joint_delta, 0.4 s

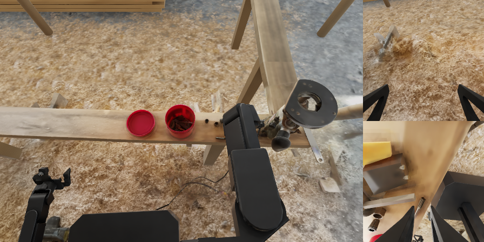R joints 87 122 -77 -57 -129 -75 68, 561 -532 26, -4 19 -98, -98 -19 0, 23. L joints -10 -9 2 99 1 1 -34, 508 277 -201, 82 10 -56, 2 -99 -14, 99. Torso joints 200. Base. Camera 322 -354 732, 41 0 -91, -4 -100 -3

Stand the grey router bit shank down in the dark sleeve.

R518500486501489502483501 B500500500
